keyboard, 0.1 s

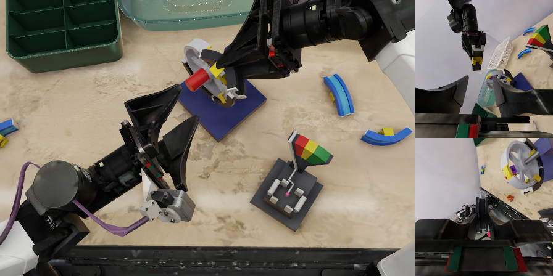R 28 535 300, -84 54 10, 54 84 -6, 30. L -38 562 241, 84 -17 52, 37 87 -32, 61. Camera 848, -1 94 33, 100 1 0

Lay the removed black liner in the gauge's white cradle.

R> d1 s2 k2 j1 x14 L> d1 r1
